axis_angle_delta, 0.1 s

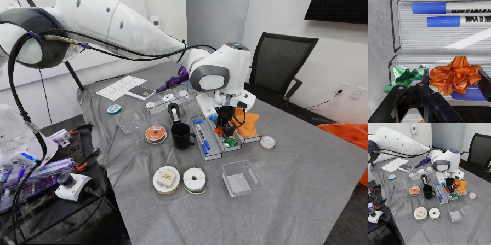R 672 -383 72, -1 1 -100, 42 91 1, 65. Camera 307 -658 536, 40 62 -67, 81 -58 -6

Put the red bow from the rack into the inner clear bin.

position: 0.1 0.0 -0.1; rotation: -0.66 -0.75 0.00 0.7; gripper: 6.5
